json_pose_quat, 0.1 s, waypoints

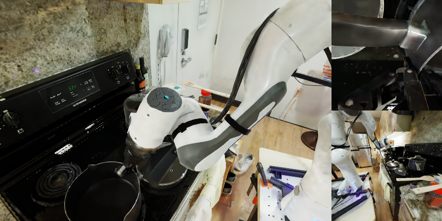R 594 200 150, 41 -3 -91, 15 99 3, 6. Camera 329 504 652, 32 -76 -57, -92 -39 0
{"arm": {"position": [0.594, 0.200, 0.150], "rotation": [0.212, 0.078, 0.974, -0.001], "gripper": 0.006}}

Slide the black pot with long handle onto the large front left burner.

{"arm": {"position": [0.598, 0.202, 0.143], "rotation": [0.210, 0.075, 0.975, 0.000], "gripper": 0.000}}
